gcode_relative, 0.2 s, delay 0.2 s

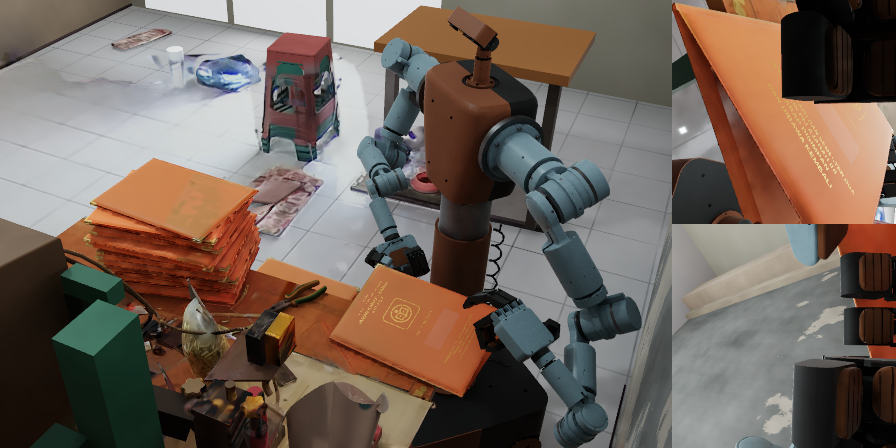R 268 142 83, 33 57 75, 45 -80 41, 16, tips -73 -80 102, -70 -100 105, -50 -118 107, -14 -82 62, 5 -92 53. L 164 445 98, 22 -43 -88, 58 -66 47, 103, tips -77 61 116, -100 176 110, -75 188 107, -12 82 61, 8 92 52. Camera 910 1474 1221, -28 -78 -56, -94 34 0

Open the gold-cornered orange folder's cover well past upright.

T1 G91 G1 X0.0 Y0.0 Z0.0 A0.0 B0.0 C0.0 S16.9
T2 G91 G1 X0.2 Y-16.1 Z-6.5 A-0.9 B-0.4 C-0.6 S95.0
